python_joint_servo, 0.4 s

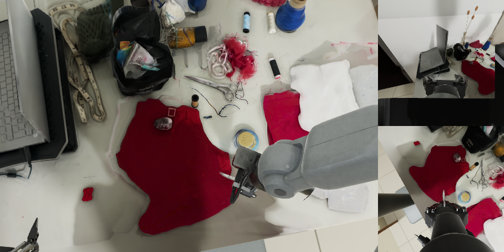R joints 55 54 -131 127 103 -20 16, 301 -161 80, 9 15 -98, 86 -51 0, 8. L joints 117 -69 -73 -137 -23 34 32, 292 337 208, 78 -20 -59, -26 -97 -1, 89. Camera 159 -9 1215, 25 -5 -97, -18 -98 0
right.servo_j([0.962, 0.935, -2.289, 2.210, 1.797, -0.349, 0.285])
right.gripper.move(0.008)
left.servo_j([2.040, -1.211, -1.277, -2.384, -0.409, 0.593, 0.565])
left.gripper.move(0.089)

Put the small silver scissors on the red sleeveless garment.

right.servo_j([0.929, 1.008, -2.225, 2.168, 1.860, -0.362, 0.288])
right.gripper.move(0.000)
